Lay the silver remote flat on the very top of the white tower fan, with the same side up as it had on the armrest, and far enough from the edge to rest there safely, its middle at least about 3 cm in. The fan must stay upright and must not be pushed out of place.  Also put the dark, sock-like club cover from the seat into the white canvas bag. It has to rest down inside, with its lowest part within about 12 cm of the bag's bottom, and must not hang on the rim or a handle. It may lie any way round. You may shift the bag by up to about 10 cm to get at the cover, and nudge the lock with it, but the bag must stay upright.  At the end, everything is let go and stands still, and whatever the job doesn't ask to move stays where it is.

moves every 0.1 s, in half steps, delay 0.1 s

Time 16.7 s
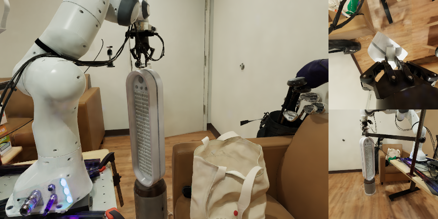C517 R472532567499600498401499514030e456465448

R502514506
R502512506
R502510506
R502510504
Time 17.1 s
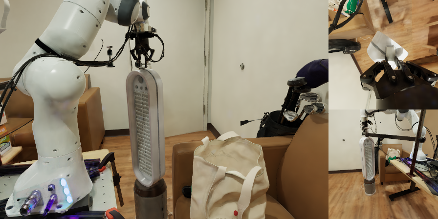C517 R472533567499600499401499514030e457465448

R502506500
hold
R502498498
R502498498
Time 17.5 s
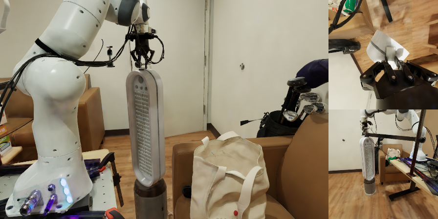C517 R472534568499600500401499515030e457465448

R502498498
R502498498
R502498498
R502498498
R502498498
R502498498
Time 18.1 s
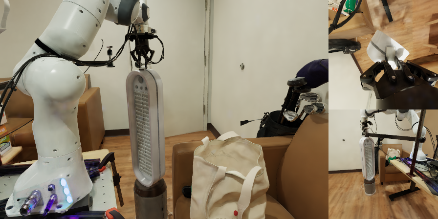C517 R472534568499600500401499515030e457465448

hold
R502498500500500498517
R500498500500500500517
R500498500500500500517
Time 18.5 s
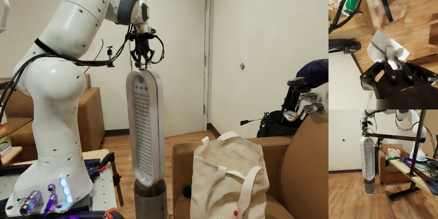C517 R472534567499600500401499515036e456465448

R500500500498500500511
hold
hold
hold
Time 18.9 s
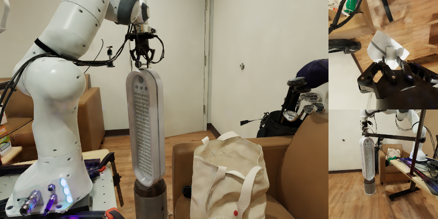C517 R472534567500600500401500515047e456465448

hold
hold
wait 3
R502470502
R504442502
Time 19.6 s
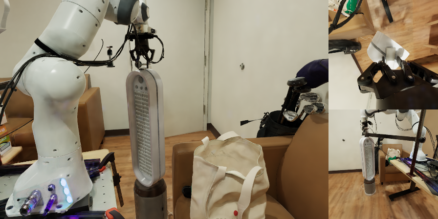C517 R472534567500600499401500515047e456465448

R523440483504508500500
R540448462506514500500
R551464441506518500500
R553482423506520502500
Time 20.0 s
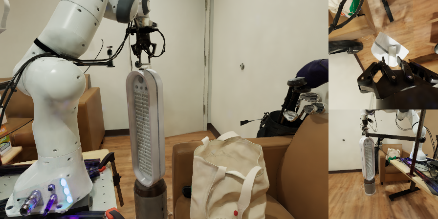C517 R476526565501600500402501519047e456463446

R553494415508522504500
R549504413510522501500
R530508430508516502500
R528514428510518499500
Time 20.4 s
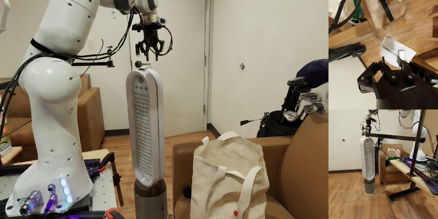C517 R487523556501600502404500529047e457456437

R528518424510520499500
R537522416512524499500
R528518428510518499500
R530526424510520499500
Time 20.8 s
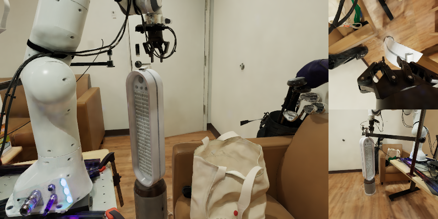C517 R493525547502600505408500538047e455450429

R527534422510522499500
R533544416512526499500
R524536430510522497500
R520544429510524497500
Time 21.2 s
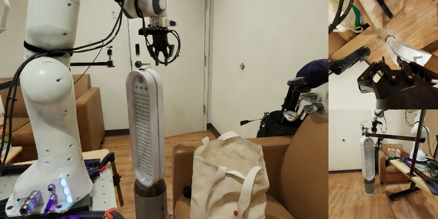C517 R499529538502600508412498547047e451446422

R516552429512526497500
R517562423512528497500
R514550433510522497500
R512554433510522497500
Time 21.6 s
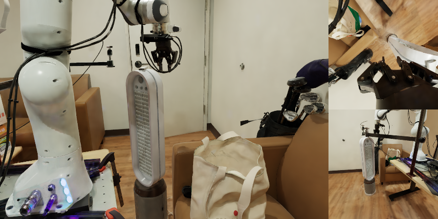C517 R503536530504599511417497556047e447443418

R508560433512524497500
R510570429512528497500
R506556440510524497500
R508558437510524497505
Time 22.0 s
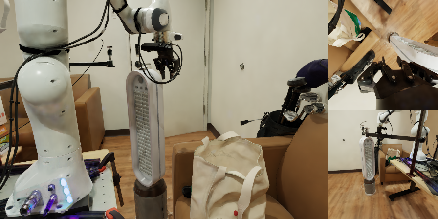C517 R506546521506599514424496565047e444441415

R510560435512526495505
R512568429512528495500
R508554437510524497500
R508556437510524497500
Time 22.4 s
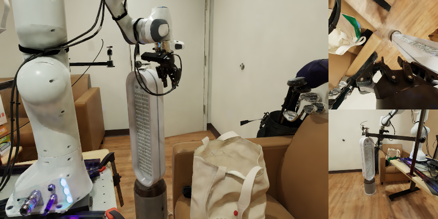C517 R508555514508598516432494573052e443441414

R510556435512526497500
R514566429512528495500
R508552439510524495500
R510554437510524495500
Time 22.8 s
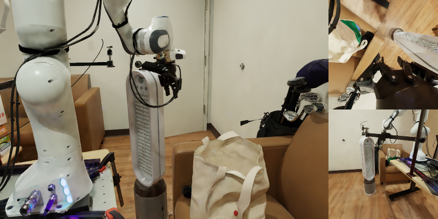C517 R510564507511598519440491580052e444441413

R512558435510526495500
R516568429510528495500
R513558441508522496500
R513562441510522497505
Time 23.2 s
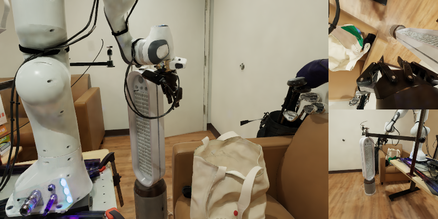C517 R511571500514597520449489585052e445441413

R515566443510524497505
R516576435512526497500
R511562449510520497500
R505566452510520499500
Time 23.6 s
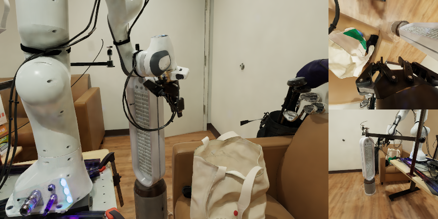C517 R515579492518596521458488590057e450442413

R503566454510522497500
R505574450512524497500
R498560460510518499500
R496566464510518501500
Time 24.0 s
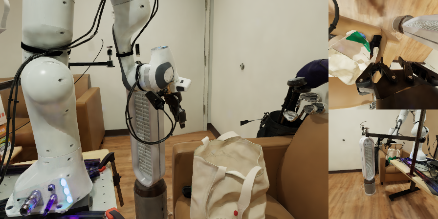C517 R517589485522595522468486594057e455445416

R500570466510518501500
R502580462510520499500
R498566470510516499500
R498574474508514500500
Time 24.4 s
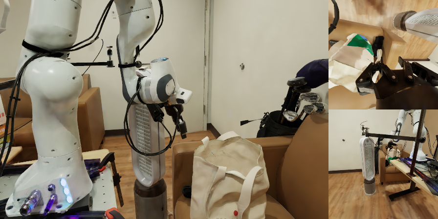C517 R519600479524594523476483596057e460451425

R503580476508516500500
R507590476508518500500
R507572482508514500500
R509578489506512498500
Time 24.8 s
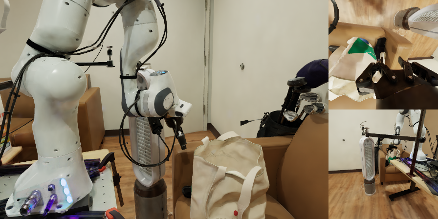C517 R519610475525594523481482596057e464457432

R514584495506512498500
R514594497506512498500
R512576499506510498500
R512582501506510498500
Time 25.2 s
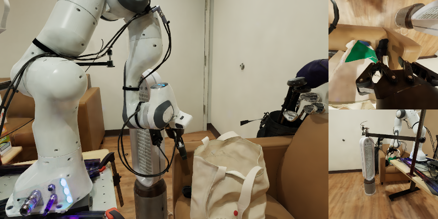C517 R520621474526594522485481597057e469467440

R512586503506510498500
R510594507506510498500
R506578508506510498500
R506582508506510498500
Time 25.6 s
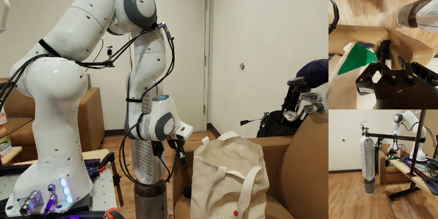C517 R521632474527594521487482597057e473477447

R506582508506510498500e533586522
R508580508506510498500e533584518
R508574506508508498500
R508554502508506498500
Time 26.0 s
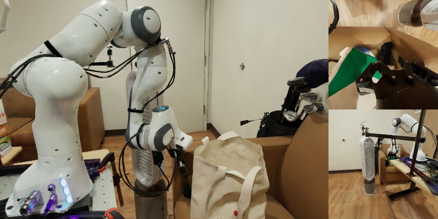C517 R521644475527594520490482598057e475488451

R510544497506504498500
R510538495506506498500
R508532498506506498500
R506530498506506498500
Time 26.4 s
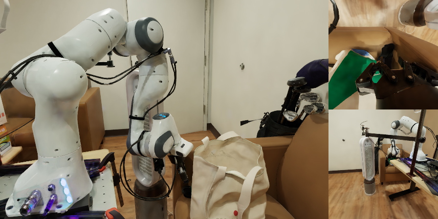C517 R522651476528594520491482598057e477495453

R504526496506504498500
R504524496506504498500
R504524496506506498500
R504524496506506498500
